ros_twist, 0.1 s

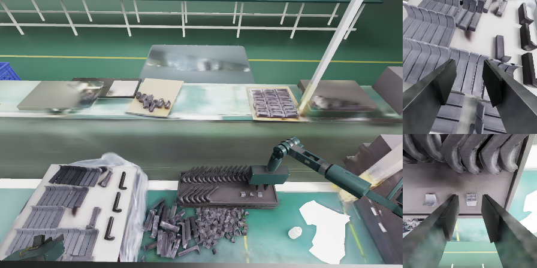R 519 -286 162, 0 -1 -100, 0 -100 1, 29. L 283 554 179, 64 8 -76, 21 -97 7, 34. Base. Camera 109 2 1003, 66 0 -75, 1 -100 1

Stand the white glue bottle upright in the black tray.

right_twist: {linear: {x: 0.000, y: 0.000, z: 0.057}, angular: {x: 0.00, y: 0.00, z: 0.00}}
right_gripper: {position: 0.069}
left_twist: {linear: {x: 0.000, y: 0.000, z: 0.000}, angular: {x: 0.00, y: 0.00, z: 0.00}}
left_gripper: {position: 0.034}
cmd_vel: {linear: {x: 0.000, y: 0.000}, angular: {z: 0.00}}
